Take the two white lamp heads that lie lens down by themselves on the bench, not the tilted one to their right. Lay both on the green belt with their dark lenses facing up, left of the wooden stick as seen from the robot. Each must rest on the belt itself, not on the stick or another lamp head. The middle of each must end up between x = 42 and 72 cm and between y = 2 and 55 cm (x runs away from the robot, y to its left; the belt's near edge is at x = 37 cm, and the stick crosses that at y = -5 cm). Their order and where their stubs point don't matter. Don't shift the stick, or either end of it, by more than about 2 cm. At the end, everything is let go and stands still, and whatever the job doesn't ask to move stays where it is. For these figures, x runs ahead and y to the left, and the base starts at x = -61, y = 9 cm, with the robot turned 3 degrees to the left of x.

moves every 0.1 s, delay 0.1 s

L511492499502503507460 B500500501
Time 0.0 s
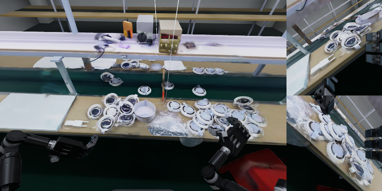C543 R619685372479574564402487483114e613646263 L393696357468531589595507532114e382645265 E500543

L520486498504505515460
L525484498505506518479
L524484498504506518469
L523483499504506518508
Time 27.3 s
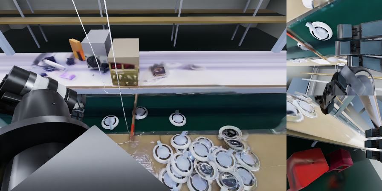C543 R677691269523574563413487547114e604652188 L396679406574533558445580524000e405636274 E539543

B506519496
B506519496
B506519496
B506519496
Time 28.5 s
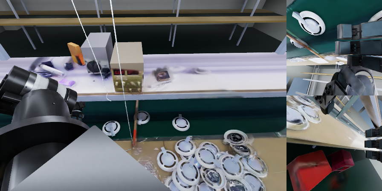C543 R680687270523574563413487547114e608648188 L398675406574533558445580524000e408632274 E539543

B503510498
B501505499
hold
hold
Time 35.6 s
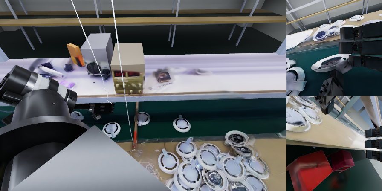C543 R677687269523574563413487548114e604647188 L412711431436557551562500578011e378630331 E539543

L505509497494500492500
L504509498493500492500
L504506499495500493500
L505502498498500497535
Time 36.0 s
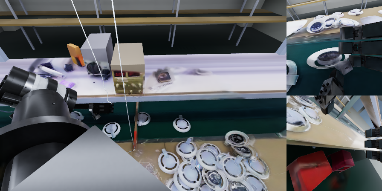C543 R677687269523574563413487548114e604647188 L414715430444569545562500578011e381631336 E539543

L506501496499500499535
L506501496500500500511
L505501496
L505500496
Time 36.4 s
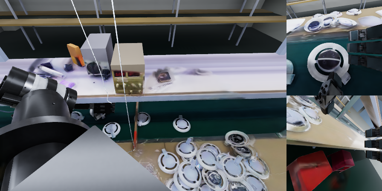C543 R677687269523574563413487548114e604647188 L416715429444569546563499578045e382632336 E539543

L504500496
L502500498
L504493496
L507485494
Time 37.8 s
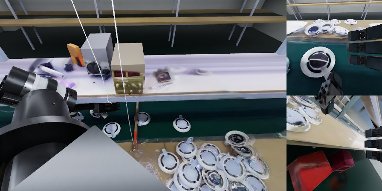C543 R677687269523574563413487548114e604647188 L431704426446571546554487583045e384635323 E539543

L535476501508491492500
L535476500508491492500
L535476500508491492500
L521487499505495495500
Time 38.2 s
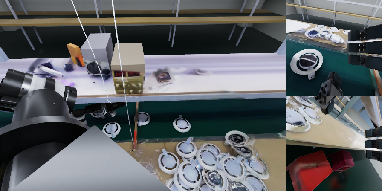C543 R677687269523574563413487548114e604647188 L447692427449571548539469587045e395641312 E539543

L506496499
Le496498501
hold
hold
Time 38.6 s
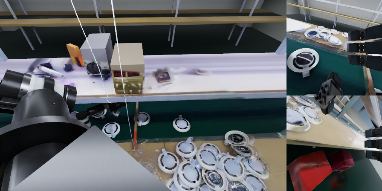C543 R677687269523574563413487548114e604647188 L448691426449571549537467587045e399642309 E539543

hold
hold
L514507494497502498500e504501502
L553523475491510495500e517506507
L601537448483521491500e533511512
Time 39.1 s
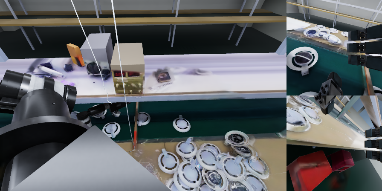C543 R677687270523574563413487548114e604647188 L457695422454575547541471586045e403643311 E539543

L634539419477531489500e547513518
L585519447486520493500e531507512
L584512434486523495500e533505513
L606511399479534495500e546505520
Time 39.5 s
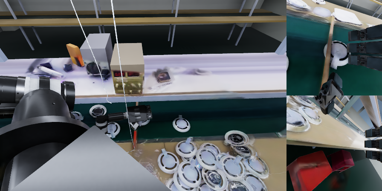C543 R677686269524574563413487548114e604647189 L496707398477590538564485575045e416647315 E539543

L571504427486525497500e532502514
L549497439490522499500e528500513
L547497425487526501500e531499515
L534495441491521501500e524498511
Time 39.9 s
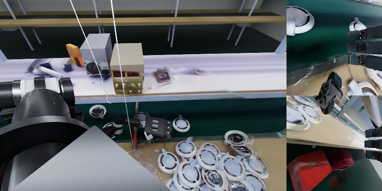C543 R677687269524574563413487548114e604647188 L526709364492597521588497547045e429648321 E539543

L513497479498508500500e510499504
L502499497
hold
hold
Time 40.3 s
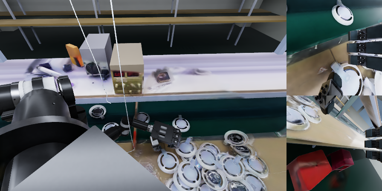C543 R677687269524574563413487548114e604647188 L532707354494598517594499535045e435647324 E539543

hold
L500504501e501500501
L501513502e506499506
L502521502499501501500e512498511
L502526502499502501500e516497515
L503525502500503500500e517496516
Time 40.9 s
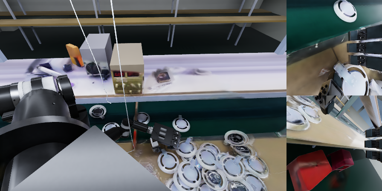C543 R677687268524574563413487548114e604647188 L532714354494598517594500534045e437647326 E539543

L502520501e514496514
L501511501e509497509
L500504500e504499503
hold
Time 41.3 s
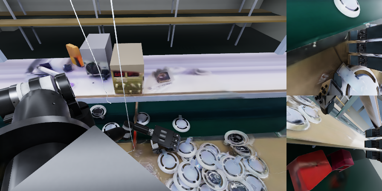C543 R677687268524574563413487548114e604647188 L533721355495598518595499532044e442646331 E539543

hold
hold
hold
L500500500500500500460
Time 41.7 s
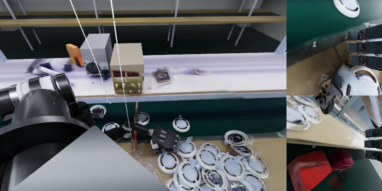C543 R677687268524574563413487548114e604647188 L533721355495598518595499532044e443646331 E539543

L500500500500500500460
hold
hold
hold
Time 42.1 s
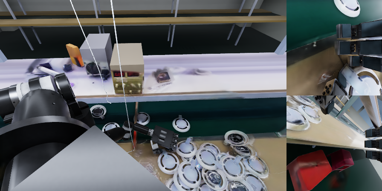C543 R677687268524574563413487548114e604647188 L533721355495598518595499532000e443646331 E539543

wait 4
L497499503
L494498505
L495493505
L496489504
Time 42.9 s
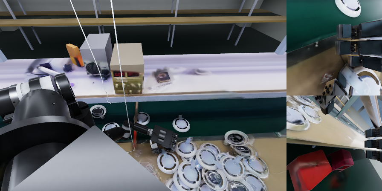C543 R677687268524574563413487548114e604647188 L532720356494598518595500532000e441646331 E539543

L498479502
L499471500
L493473504508499501500
L486478509516498502500
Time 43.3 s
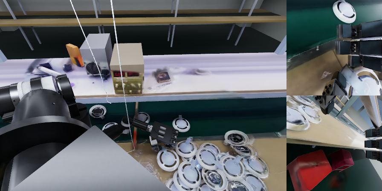C543 R677687268524574563413487548114e604647188 L530710358494597522595498532000e434647327 E539543

L483481510518497503500
L483481510518496503500
L484481512518496503500
L484481512518496503500
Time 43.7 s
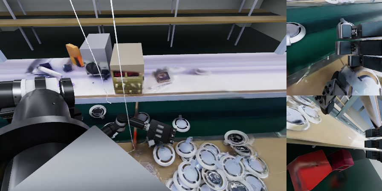C543 R677687269524574563413487548114e604647188 L524702362489589544593494535000e424647319 E539543

L485481514518496503500
L484481514518497504500
L485480515518497504500
L485480517518496503500
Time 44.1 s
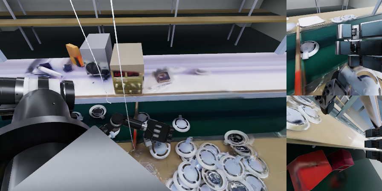C543 R677687269524574563413487548114e604647188 L518694368483574565592489537000e416646312 E539543

L486481518518496503500
L486481518518497503500
L486480519518497503500
L486480520518496503500
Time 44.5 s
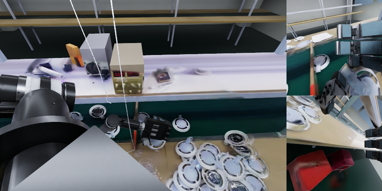C543 R677687269524574563413487548114e604647188 L513686375476554581591482538000e412645306 E539543

L487480521518496503500
L487480522518496503500
L487480523518496503500
L488480523518497503500
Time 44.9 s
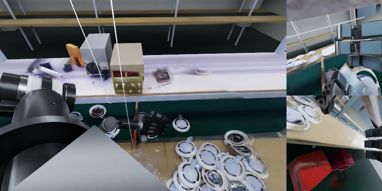C543 R677687269524574563413487548114e604647188 L507677385469529591589476538000e409643302 E539543

L488481525518497503500
L488481526518496503500
L488479527518496503500
L488480527518497503500
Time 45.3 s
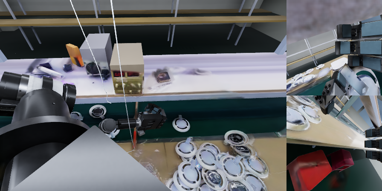C543 R677687269524574563413487548114e604647188 L502669395464502593589470535000e406642302 E539543

L493488516510498501500
L498497504
hold
hold
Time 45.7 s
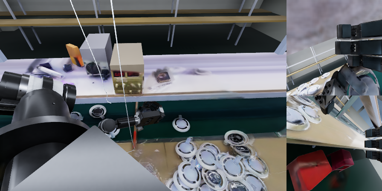C543 R677687269524574563413487548114e604647188 L499665401462490592588467533000e404642305 E539543

hold
L494503511502497502500e505502500
L474512539505490508500e515506504
L447522568508481514500e526509509
L422526584509474519500e535511513
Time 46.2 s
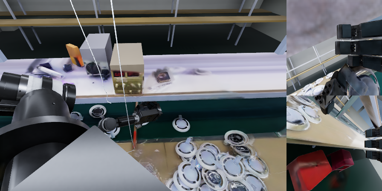C543 R677687269524574563413487548114e604647188 L492668412454482587587473540000e408644306 E539543

L405530582506471521500e541511516
L400532567503471520500e543509517
L408533544499474517500e539505516
L427529524497480513500e531503513
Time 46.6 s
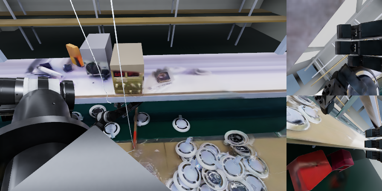C543 R677687269524574563413487548114e604647188 L448684444430459558566494575000e424648312 E539543

L456518510497488508500e519501508
L484507502499496502500e507500503
L498501501
hold
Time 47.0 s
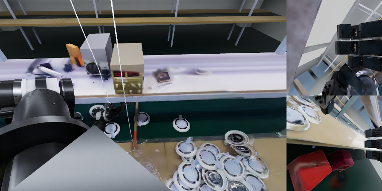C543 R677687268524574563413487548114e604647188 L437688447427455552558500582000e430648315 E539543

hold
hold
hold
L504503497499499499510
L508507494498499498510
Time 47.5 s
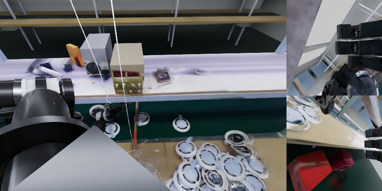C543 R677687269524574563413487548114e604647188 L437689446427456552558500582004e431648315 E539543

L510509493498500497500
L509509494498500497500
L509509494497500497500
L509508494497500497500
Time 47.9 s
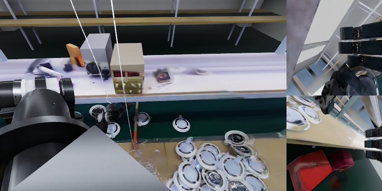C543 R677687268524574563413487548114e604647188 L440692444425460553557500582011e433648314 E539543

L510508493496500494500
L510507493494500491500
L510507493493500490500
L507505495495500493500
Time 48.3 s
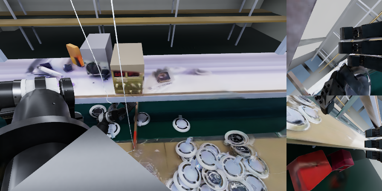C543 R677687268524574563413487548114e604647188 L445695442422471556558500581011e434648313 E539543

L507506495494500491500
L509508494491500488500
L506506495493500491500
L506506495493500490500
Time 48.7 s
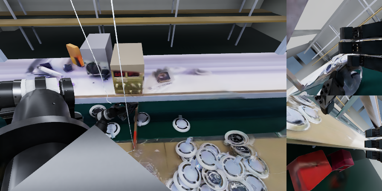C543 R677687268524574563413487548114e604647188 L449697439419487558558500581011e433648313 E539543

L508508494491500487500
L506506496493500490500
L506506496493500490500
L507509495491500487500
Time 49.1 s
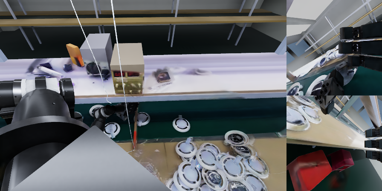C543 R677687268524574563413487548114e604647188 L451700437419506558558500581011e431648316 E539543

L505506497493500491500e485500509
L505507497493500491500e483500511
L506509496491500488500
L504507496494500490500
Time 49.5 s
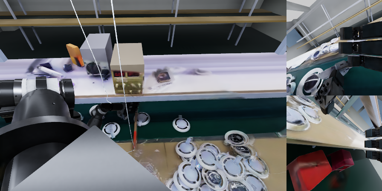C543 R677687268524574563413487548114e604647188 L454704435421526556558500582011e426648320 E539543

L504507497494500490500
L506510496491500488500
L505507497493500491500e485498512
L504508497494500491500e483498511
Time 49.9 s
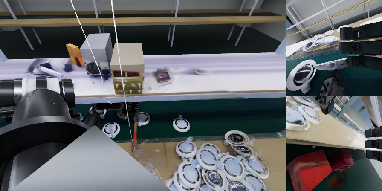C543 R677687268524574563413487548114e604647188 L456707434427544552558500582011e423648324 E539543

L504511497493500489500
L504510497493500490500
L505509498493500491500
L505509498493500491500
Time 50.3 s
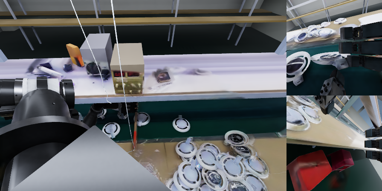C543 R677687269524574563413487548114e604647188 L457712432434559546557500582011e419648328 E539543

L504508498494500491500e491497511
L503507498495500492500e490497509
L504504498498500496534
L505502496500500499534
